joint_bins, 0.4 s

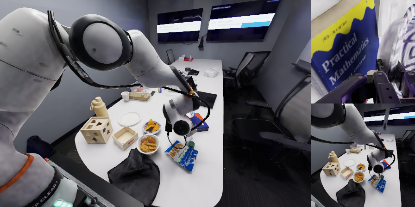R joints -27 48 -6 -102 121 138 -59, 662 -317 131, 84 13 -52, 51 8 85, 17. Camera 32 -413 641, 76 38 -52, 42 -91 -5

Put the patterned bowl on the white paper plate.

128 128 128 128 128 128 128 48
